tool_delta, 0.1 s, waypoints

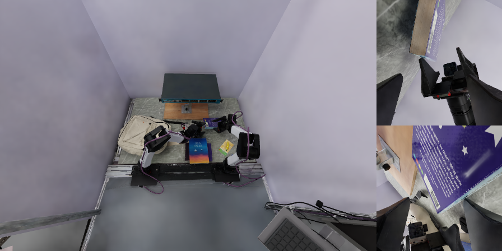R 249 892 545, -35 71 61, 28 70 -65, 70. L 155 878 506, 57 43 70, 1 -86 51, 84. Camera 975, 2 86 51, 100 -3 0

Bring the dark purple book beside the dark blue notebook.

R507464490510505494499 L497498532501499500501
